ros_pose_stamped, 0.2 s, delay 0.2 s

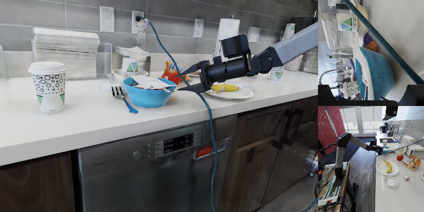R 518 282 83, 87 33 -37, -34 -13 -93, 40. Camera 133 801 234, 63 -70 -35, -72 -69 8
pose: {position: {x: 0.5178, y: 0.2821, z: 0.0827}, orientation: {x: -0.680, y: 0.469, z: -0.321, w: 0.463}}
gripper: {position: 0.0395}

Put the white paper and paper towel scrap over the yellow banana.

pose: {position: {x: 0.5177, y: 0.2821, z: 0.0827}, orientation: {x: -0.680, y: 0.469, z: -0.320, w: 0.463}}
gripper: {position: 0.0000}
